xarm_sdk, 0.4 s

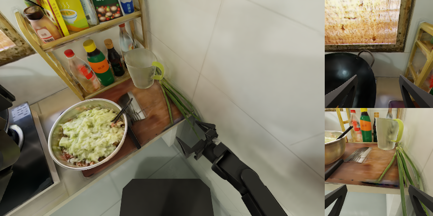R 418 -72 103, 75 63 -18, 64 -77 -1, 99. L 439 479 337, 75 64 -18, 64 -76 -4, 67. Base. Camera 219 24 613, 50 0 -86, 0 -100 0
right.set_servo_cartesian([417.6, -71.9, 102.8, -178.1, -79.8, 38.0])
right.set_gripper_position(843)
left.set_servo_cartesian([439.2, 478.8, 337.1, -166.9, -79.3, 27.2])
left.set_gripper_position(573)
base.move(0.0, 0.0, 0.0)

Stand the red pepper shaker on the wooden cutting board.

right.set_servo_cartesian([417.6, -72.0, 102.8, -178.3, -79.9, 38.2])
right.set_gripper_position(842)
left.set_servo_cartesian([505.7, 397.9, 378.7, -176.6, -80.7, 39.1])
left.set_gripper_position(576)
